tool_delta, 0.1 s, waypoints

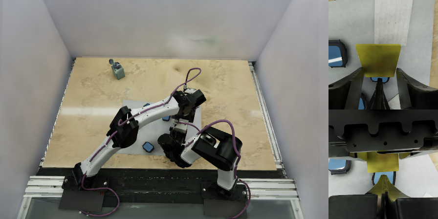R 98 929 440, 27 21 94, 96 0 -28, 0. L 110 911 481, 10 90 42, 97 0 -23, 53. Camera 966, 2 86 50, 100 -2 0

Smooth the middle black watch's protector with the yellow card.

R488501502501497495500 L497502507499500499459
